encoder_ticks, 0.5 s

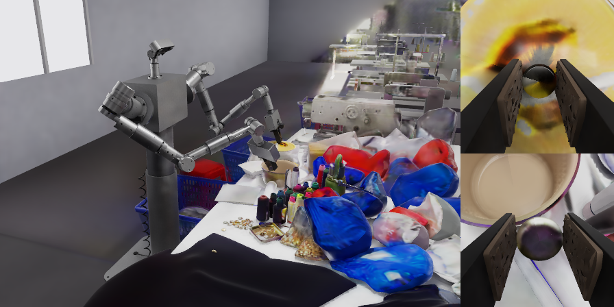R joints 153 -117 -96 -58 22 78 -17, 489 157 138, 25 47 -85, 88 -47 0, 33. L joints 68 102 -102 -114 -8 112 -11, 446 490 166, 34 0 -94, 1 -100 0, 23. Camera 933 -1678 887, -32 88 -34, 94 34 0
3793,716,954,1384,2303,2930,1858,33,2825,3203,883,748,1961,3317,1926,23

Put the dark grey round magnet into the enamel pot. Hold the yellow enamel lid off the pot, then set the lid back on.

3930,640,1004,1619,2281,2735,1868,0,2825,3203,883,748,1961,3317,1926,0
